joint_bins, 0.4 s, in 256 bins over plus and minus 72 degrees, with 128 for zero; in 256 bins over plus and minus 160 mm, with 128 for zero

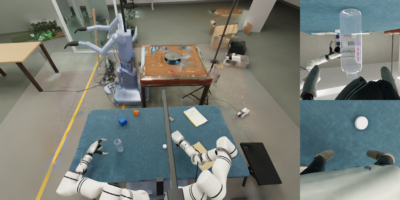R joints 49 -80 7 -104 -45 58 -53, 415 -164 91, 6 10 -99, 88 47 10, 65, tips 4 87 135, -3 144 140, -16 84 83, -30 82 72, -46 85 63. L joints -21 -76 3 -53 92 66 -68, 401 389 120, 22 -94 -26, 97 22 3, 98, tips 26 66 143, 31 153 143, 36 81 84, 45 81 68, 59 83 57. Camera -127 42 1236, 67 -3 -74, -7 -100 -3

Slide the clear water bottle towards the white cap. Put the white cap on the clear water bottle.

139 123 128 135 139 122 122 144 128 130 127 128 126 128 128 128 128 128 128 128 128 128 128 127 124 128 130 127 126 129 255 128 128 128 128 128 128 128 128 128 128 128 128 128 128 128
